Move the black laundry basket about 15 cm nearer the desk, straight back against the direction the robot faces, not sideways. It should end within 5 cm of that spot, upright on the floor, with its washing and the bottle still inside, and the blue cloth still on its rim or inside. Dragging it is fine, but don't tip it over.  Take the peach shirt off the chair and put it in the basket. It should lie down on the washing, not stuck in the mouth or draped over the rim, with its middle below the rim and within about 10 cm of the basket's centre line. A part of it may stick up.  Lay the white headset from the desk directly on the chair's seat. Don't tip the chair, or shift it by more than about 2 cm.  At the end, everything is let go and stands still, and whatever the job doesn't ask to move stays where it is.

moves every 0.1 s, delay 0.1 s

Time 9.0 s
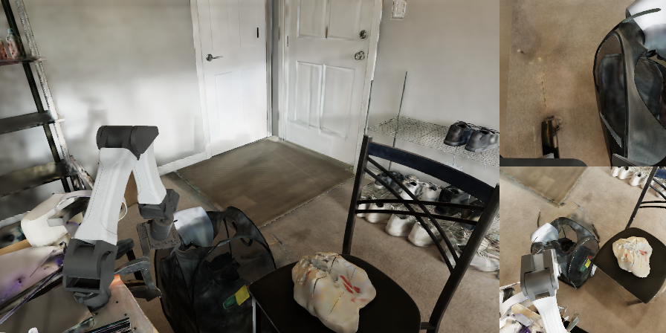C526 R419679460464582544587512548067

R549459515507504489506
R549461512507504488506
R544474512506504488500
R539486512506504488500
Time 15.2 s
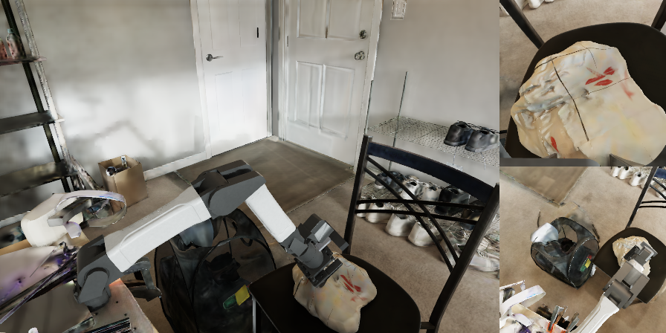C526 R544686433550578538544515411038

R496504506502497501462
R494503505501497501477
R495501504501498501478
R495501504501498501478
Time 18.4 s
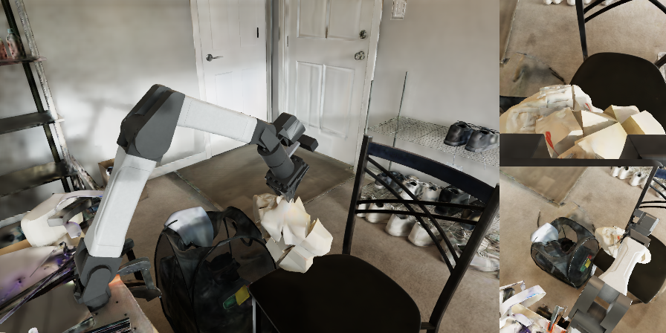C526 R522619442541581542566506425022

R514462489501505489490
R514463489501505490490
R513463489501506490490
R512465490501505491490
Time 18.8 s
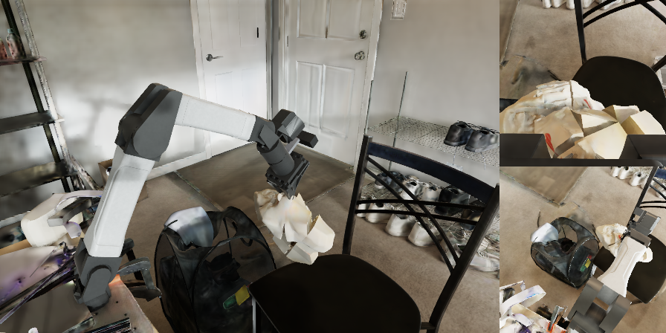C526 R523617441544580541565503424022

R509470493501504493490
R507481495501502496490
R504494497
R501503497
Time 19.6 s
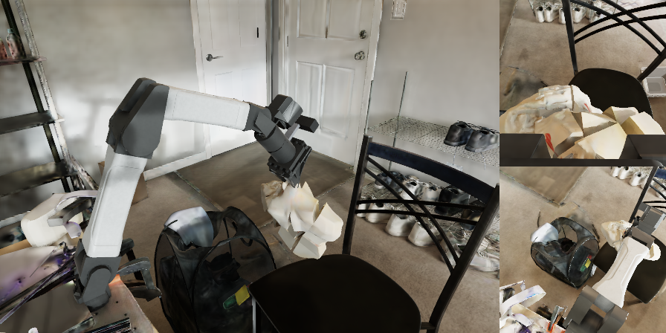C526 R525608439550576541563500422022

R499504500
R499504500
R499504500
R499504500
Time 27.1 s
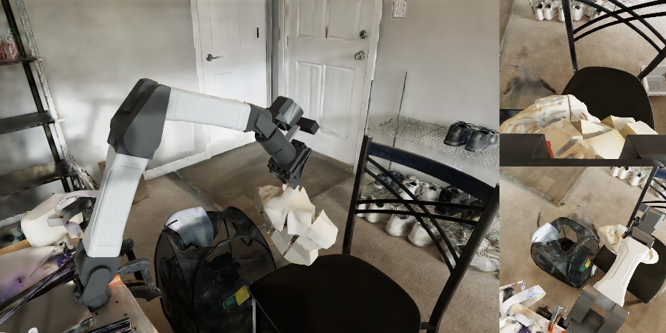C526 R525609440550577540564499423021

R431495605500473500490
R442500583500478501490
R426502586500475501490
R409503585499472501490
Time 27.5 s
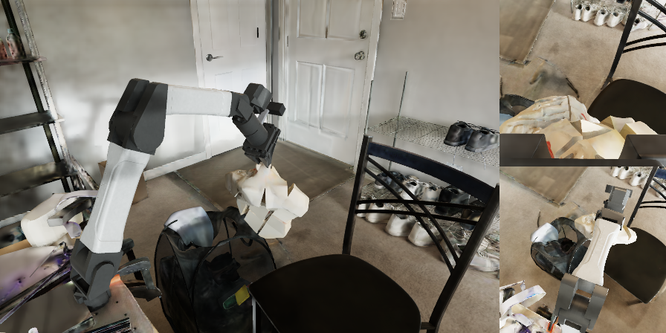C526 R503606471536577553583500444021

R388502591499469500490
R410503566499476500490
R410504554499477501490
R426504538499482501490
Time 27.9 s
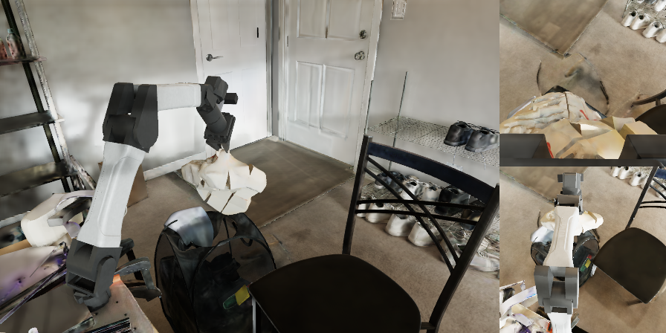C526 R468605496516577561596501473021

R446504529499487499490
R465506516499492500490
R484506507499496500490
R496509501
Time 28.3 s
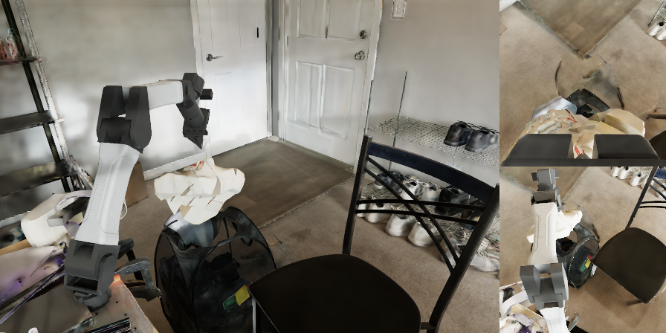C526 R455604504511576564599500484000

R501510500
R500510500
R500510500
R500512499
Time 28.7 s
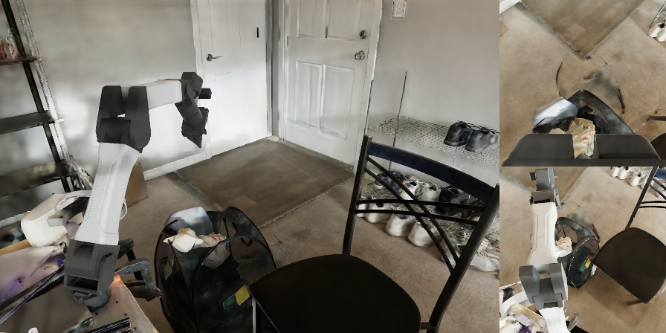C526 R455603504511576564599500484000

R500510499
R500507499
R500504499
R500502499
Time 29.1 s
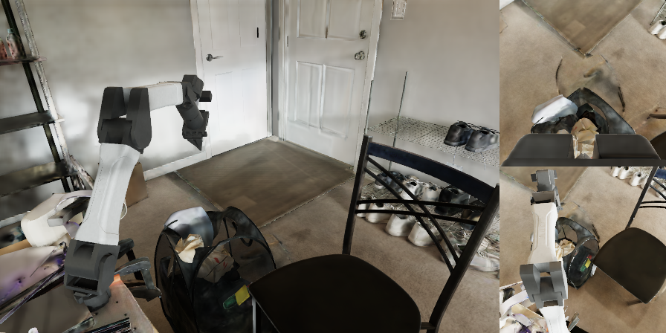C526 R455606504511577563599500484000

R499502499
R499502499
R499502499
R499502499
hold
R499502499
R499502499
R499502499
hold
R497514495498500500540
R495527490497501500540
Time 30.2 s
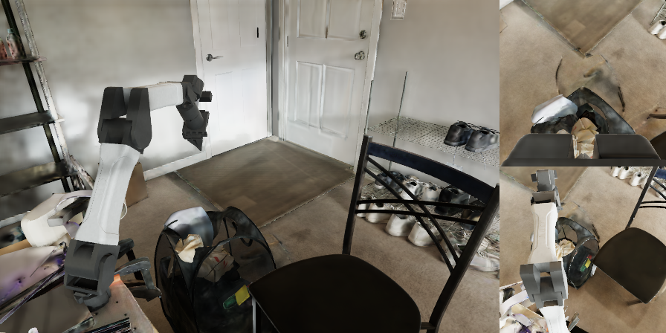C526 R455607504511577563599500484008

R493534485496501501540
R492527485497502500540
R493516488499502499526
R493511489501503499514
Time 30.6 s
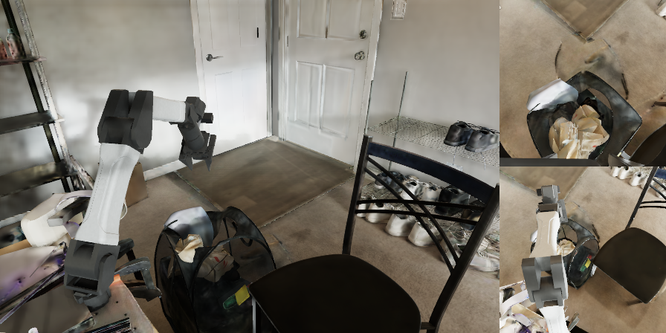C526 R453626498509583555599501484074

R492510490501503499500
R491510489501503499500
R491510491501503498500
R492511491501503498500
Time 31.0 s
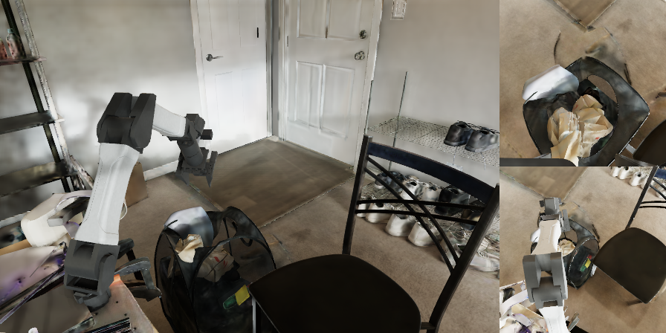C526 R451638493508585552599501483074

R492512492501504498500
R493514492501504499500
R493518491500504499500
R492522490499504499500
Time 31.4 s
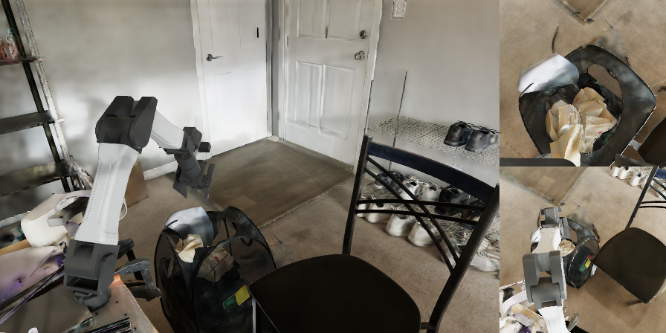C526 R449646489509585551598501481074

R491528489497503499500
R491533488496503500500
R491539486495503500500
R491541484495504500500
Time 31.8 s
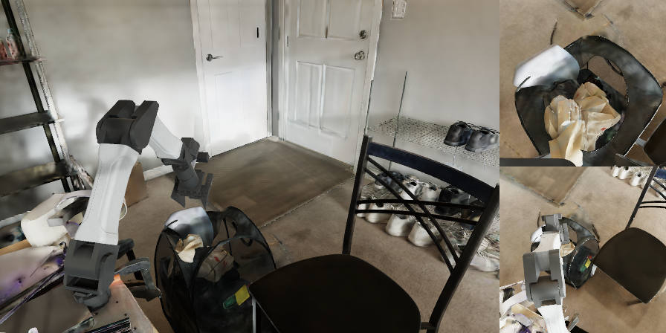C526 R447656486510586550598500480074

R493528489496503500500
R494523491497503500500
R495518495498503499500
R495519494498503499500
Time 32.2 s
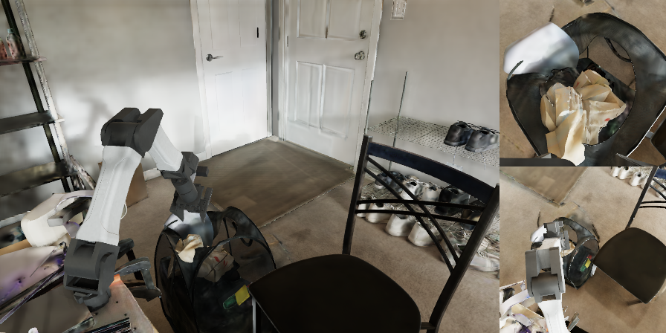C526 R446664482510588547598501478074

R494518493497502499500
R495516494498502499500
R496513496
R496511497499502499500
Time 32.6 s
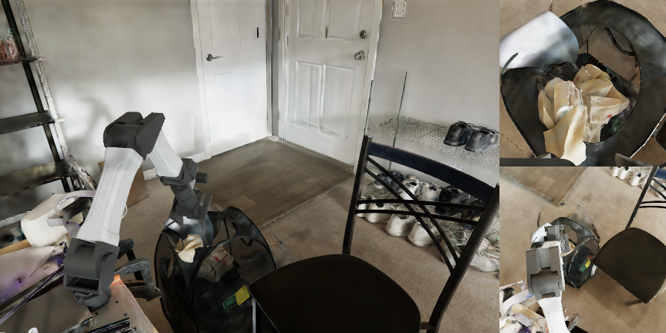C526 R445670480510589545597500478074

R496511496498502499500
R496510497
R496510497
R496509497499502499500
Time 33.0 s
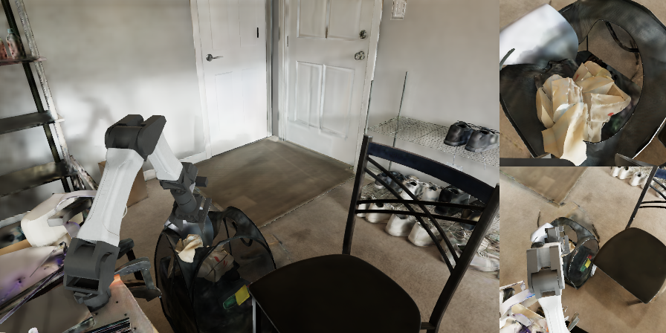C526 R444672479510589544597500477074

R496507497
R497505499
R498502500
R498502500
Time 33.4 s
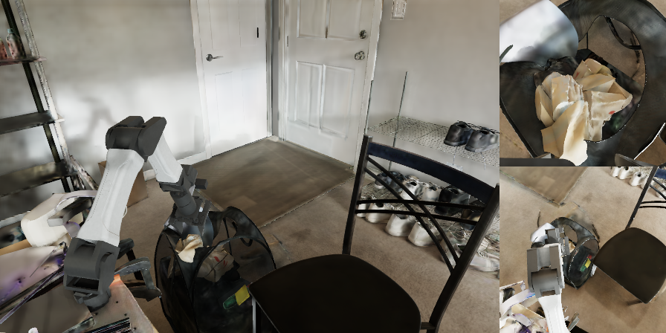C526 R444674478510589544597500477074

R498501501
R498501501
R498501501
hold
hold
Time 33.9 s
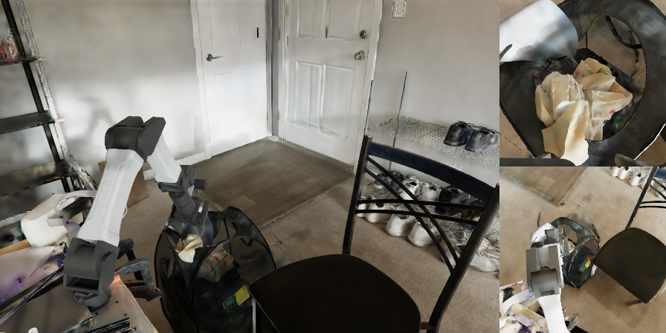C526 R443674478511590543597499476074

hold
hold
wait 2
R497509508499502501500
R494519515498504501500
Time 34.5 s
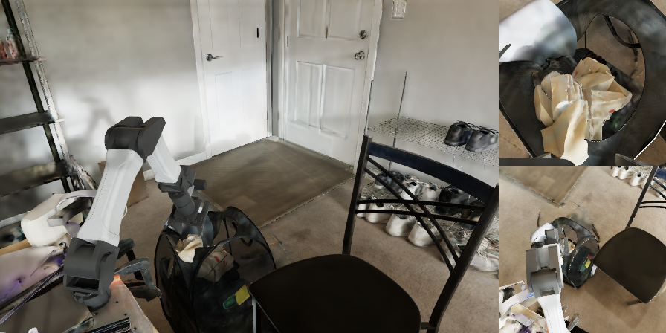C526 R443675478512590543597499475074

R492525521498505501500
R492525523499505501500
R497522524500505500500
R501521524501504500500
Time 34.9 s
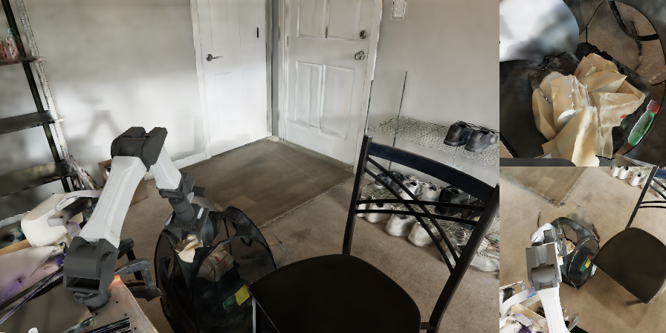C526 R440686484512591539596499471074

R504520521501503500500
R505521519
R505519516
R505517515
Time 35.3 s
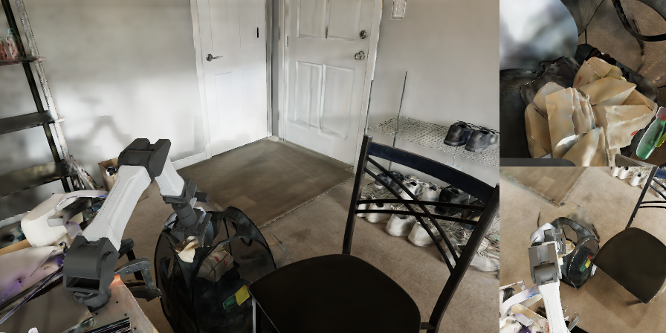C526 R441695489513591538595499469074

R504508511
R504501509
R504496507
R504495507
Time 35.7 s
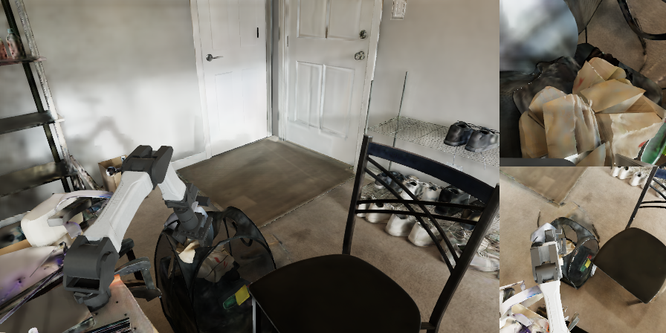C526 R441698490513591538595499469074

R503496506501500499460
R503496505501500499460
R503496505501500499460
R503497504501500500460
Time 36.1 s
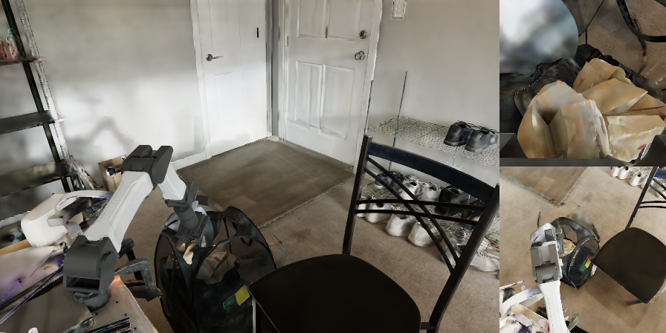C526 R441697491513591539595499469042

R502498502500500500460
R501499501500500500460
R500500501500500500460
R501492502
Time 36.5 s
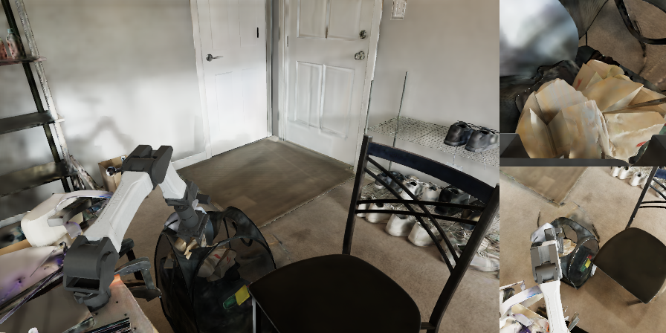C526 R441697491513591539595499469041

R501484503
R502476507
R504466513503500499464
R506456522506500499480
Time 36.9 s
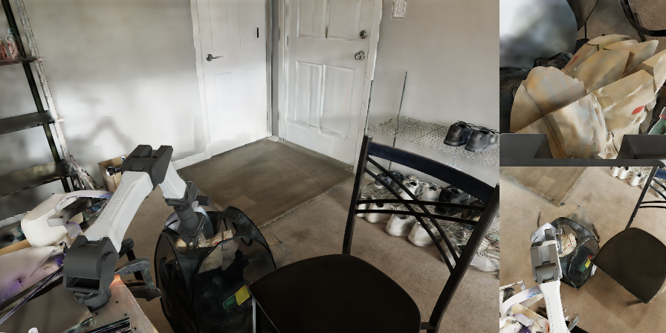C526 R441697489513593534595498469010

R508448527508499499490
R511442534511499498491
R514439538512498498491
R516440539513498498491
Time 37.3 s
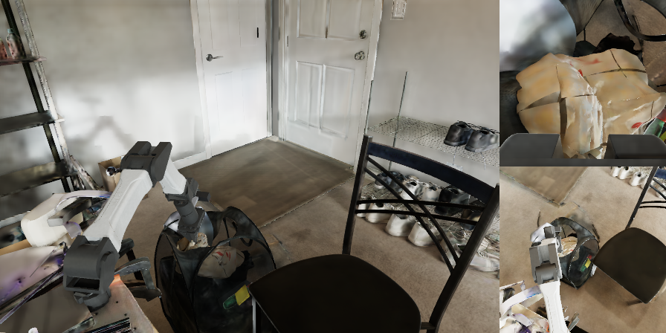C526 R442691491514592536595498470009

R517442538513497498491
R517444537513497498491
R516445538513496498491
R515445538513496498491
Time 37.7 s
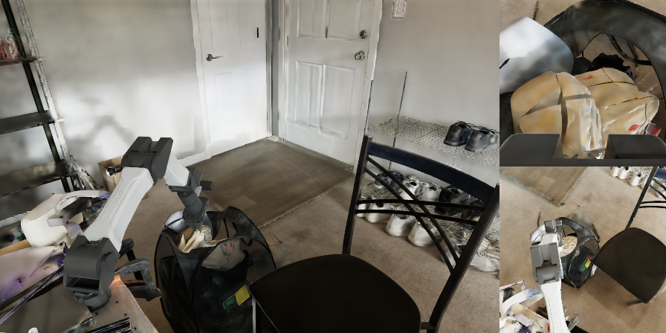C526 R447684498516590542596497471009

R515445537513496498491
R511451530511496499491
R506457523509497500491
R503462518508497501491
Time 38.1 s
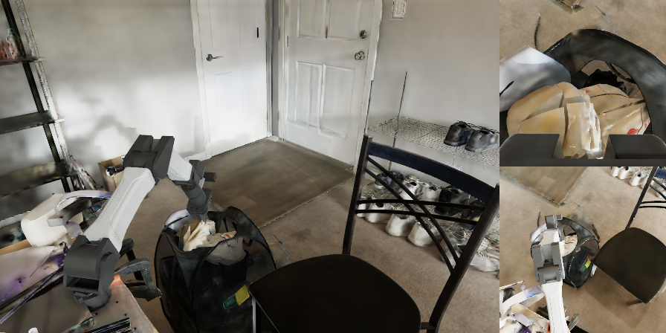C526 R451680503517587546596496472009

R501463517508498501491
R501463518508498501491
R501463517508498501491
R502465516507498500491
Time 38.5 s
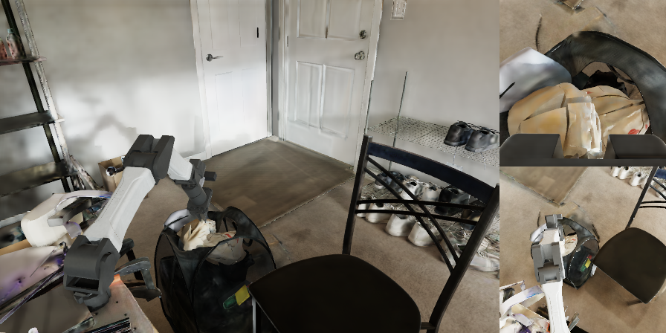C526 R450678504516586548596498473009

R502473512506499500491
R501486506
hold
R499508495
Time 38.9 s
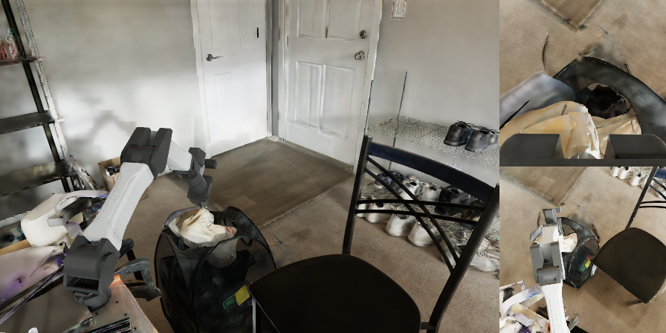C526 R451669509515583554596499474009

R499509494
R500509494
R500509494
R500508495
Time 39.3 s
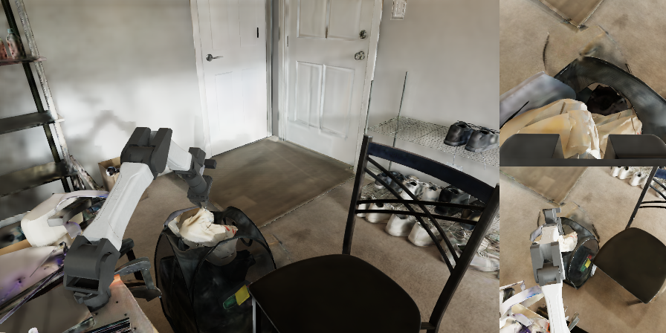C526 R451669509515583554596499474009

R500507496
R500506497
R500506497
R500505498
R500515498
R500524498
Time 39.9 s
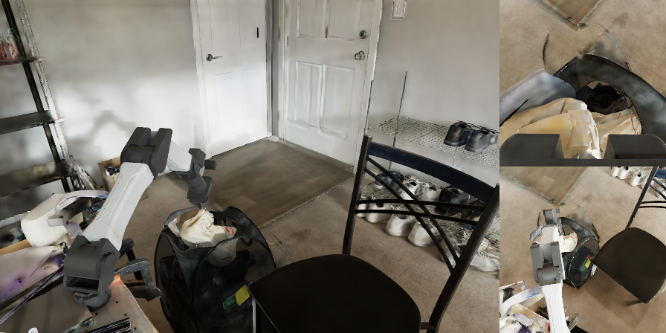C526 R451669509515583554596499474009

R500535497
R499545493496500501491
R499547494496500501491
R500541500
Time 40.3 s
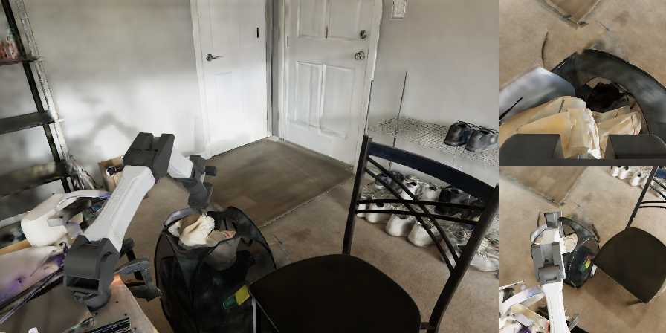C526 R450680506515584552596499474009

R501532507
R502529508
R501532502
R499536495
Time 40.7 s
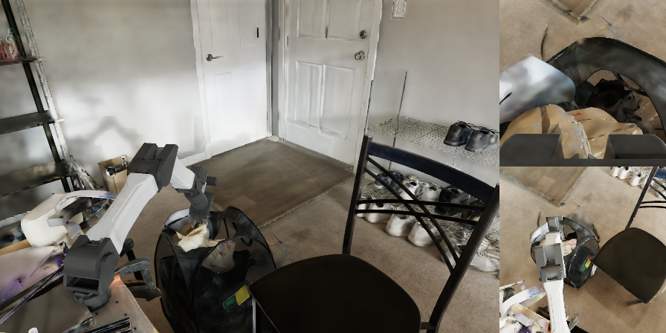C526 R450688508514583554597500474009

R499530493
R499525494
R500518498
R500517497
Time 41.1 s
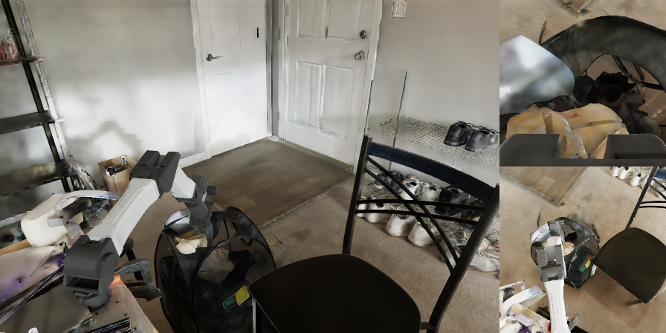C526 R450694507514583554597500474009

R499519492
R497523487497500500491
R497525484496500500491
R496527482495500500491
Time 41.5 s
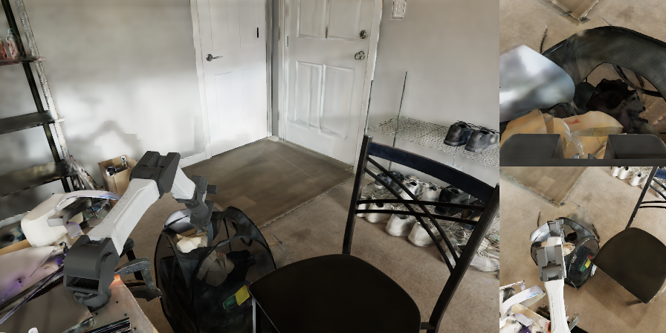C526 R450695508515581556597500474009

R496528481495500500491
R496527482495500500491
R496525482495500500491
R496523484495501500491
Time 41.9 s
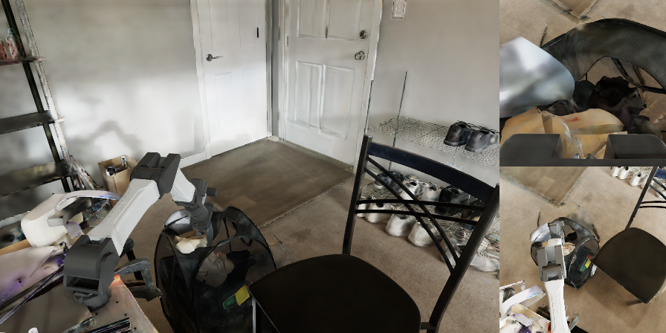C526 R450697506515582556597500474009

R497521486496501500491
R497520487496501500491
R497519487496501500491
R497519487495501500491
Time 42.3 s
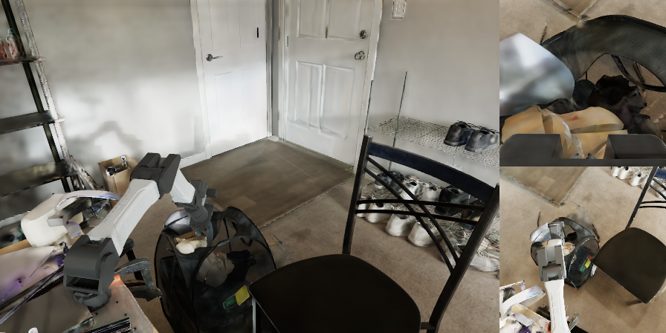C526 R450698506515582556597500474009

R497517488496501500491
R498512492497500500491
R499505496
hold
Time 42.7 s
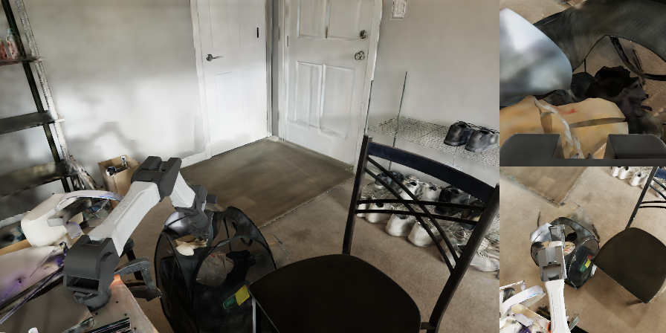C526 R449702502515584553597499474009

hold
hold
hold
R500498501
